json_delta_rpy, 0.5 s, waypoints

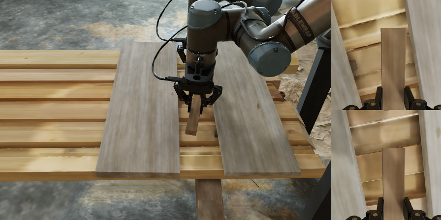R 550 169 74, 0 -2 -100, 100 9 0, 28. L 515 377 79, 1 -2 -100, 100 3 1, 31. Camera 441 1090 700, 17 -73 -66, -97 -24 1

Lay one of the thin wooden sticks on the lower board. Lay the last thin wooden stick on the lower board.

{"right": {"position": {"x": -44.4, "y": -86.9, "z": 11.5}, "rotation": {"roll": 0.2, "pitch": -0.6, "yaw": -35.1}, "grip": 0.00}, "left": {"position": {"x": -75.8, "y": -1.2, "z": 6.4}, "rotation": {"roll": 0.3, "pitch": -0.6, "yaw": -33.7}, "grip": 0.00}}
